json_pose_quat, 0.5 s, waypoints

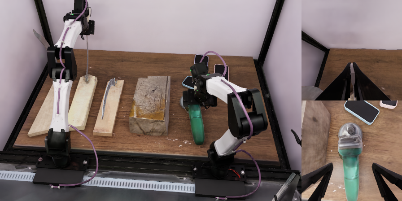R 277 -223 110, 46 4 -89, 9 -100 0, 87. L 637 326 222, 75 10 -66, 7 -100 -7, 4. Camera -668 -92 1045, 71 5 -70, 8 -100 0
{"right": {"position": [0.277, -0.223, 0.110], "rotation": [0.010, -0.971, -0.043, -0.236], "gripper": 0.087}, "left": {"position": [0.637, 0.326, 0.222], "rotation": [0.045, -0.910, -0.018, -0.412], "gripper": 0.004}}

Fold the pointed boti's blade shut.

{"right": {"rotation": [0.010, -0.970, -0.043, -0.237], "gripper": 0.088}, "left": {"position": [0.632, 0.324, 0.212], "rotation": [0.044, -0.912, -0.014, -0.408], "gripper": 0.000}}
